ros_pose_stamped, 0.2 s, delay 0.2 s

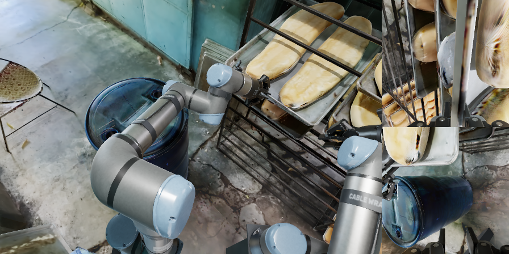R 272 -361 422, 37 43 -82, -52 -63 -57, 30. L 519 -228 334, 31 -71 -63, 52 -43 74, 16. Camera -97 45 1063, 52 2 -85, 6 -100 1
right_pose: {position: {x: 0.2721, y: -0.3614, z: 0.4221}, orientation: {x: -0.897, y: 0.325, z: -0.107, w: 0.280}}
right_gripper: {position: 0.0297}
left_pose: {position: {x: 0.5188, y: -0.2277, z: 0.3344}, orientation: {x: 0.847, y: 0.316, z: 0.024, w: 0.427}}
left_gripper: {position: 0.0158}

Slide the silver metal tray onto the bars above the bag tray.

right_pose: {position: {x: 0.2719, y: -0.3615, z: 0.4220}, orientation: {x: -0.897, y: 0.325, z: -0.107, w: 0.280}}
right_gripper: {position: 0.0298}
left_pose: {position: {x: 0.5229, y: -0.2283, z: 0.3324}, orientation: {x: 0.847, y: 0.318, z: 0.024, w: 0.424}}
left_gripper: {position: 0.0002}
